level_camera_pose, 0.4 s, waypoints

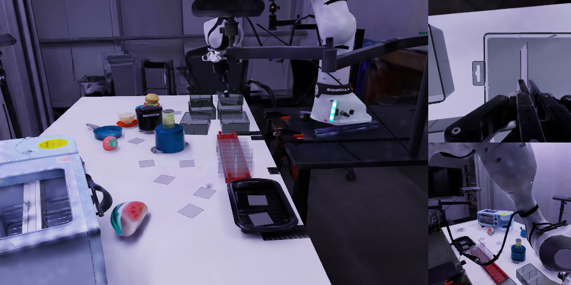R 59 441 1666, 21 98 -1, -3 0 -100, 7. Camera 534, 0 38 92, 100 0 0
R515610667521598499497500400007

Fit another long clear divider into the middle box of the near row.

R516610667521598499497500400000
